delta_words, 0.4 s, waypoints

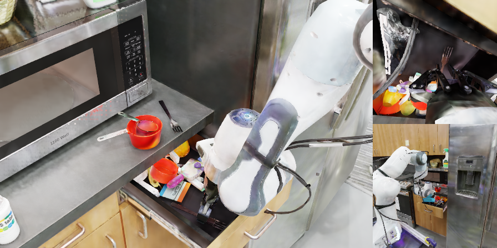R 46 838 677, -21 97 8, -36 0 -93, 34. Camera 720, 0 63 78, 100 0 0

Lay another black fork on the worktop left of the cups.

R left 6 down 8 away 3 tipleft 1 open 1
